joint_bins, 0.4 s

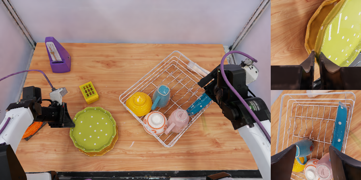R joints 13 70 73 -45 23 50, 338 -273 276, 76 -23 -61, -54 -74 -40, 62. L joints 13 84 49 -44 36 15, 249 267 81, 27 -54 -80, -16 -84 52, 8. Camera -14 13 891, 47 -2 -88, 0 -100 2

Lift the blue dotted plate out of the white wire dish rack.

132 136 124 126 148 141 174 127 129 127 131 122 131 0
